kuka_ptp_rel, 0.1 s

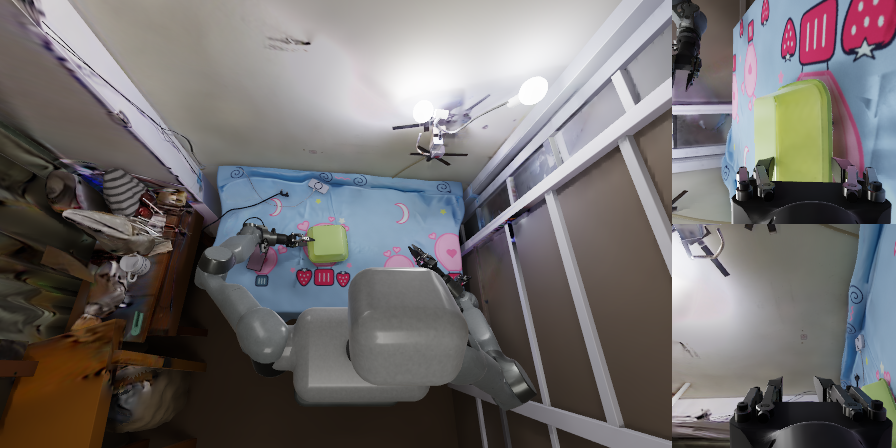R joints 90 -48 -155 79 107 -35 -56, 383 -255 188, 74 66 14, 5 15 -99, 37. L joints 3 -48 88 -47 64 -35 -58, 451 178 47, 4 -89 -45, -5 45 -89, 63. Camera 5 53 1412, 37 1 -93, 0 -100 0

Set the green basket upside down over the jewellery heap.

R: GRIP(38.1)
L: GRIP(28.6)
